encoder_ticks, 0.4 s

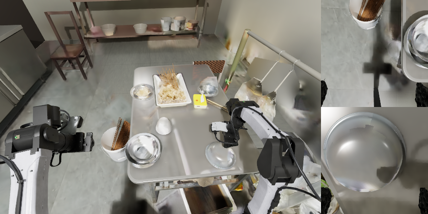R joints -3 111 97 -76 -3 -79, 364 -316 130, -1 6 -100, 97 -26 -2, 88. L joints 13 78 99 -85 6 10, 275 353 315, 46 -1 -89, 1 -100 2, 94. Camera -50 48 838, 69 -3 -72, -6 -100 -2
2018,3308,3149,1178,2012,1154,88,2190,2931,3178,1082,2122,2159,94

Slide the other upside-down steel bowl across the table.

2006,3268,3103,1184,2049,1019,94,2190,2931,3178,1082,2122,2159,94
